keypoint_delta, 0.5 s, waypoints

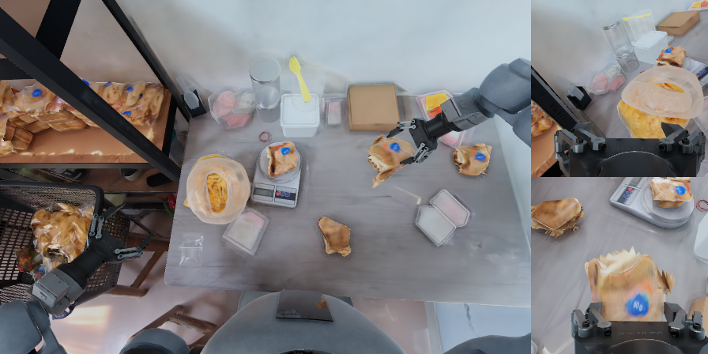R 293 733 321, -47 88 -4, -29 -11 95, 77. L -377 628 126, 36 54 76, 69 40 -60, 96. Camera 873, -9 94 33, 100 10 0

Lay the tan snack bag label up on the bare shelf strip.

R325454475429470583472457505 L578469591499507481589450491
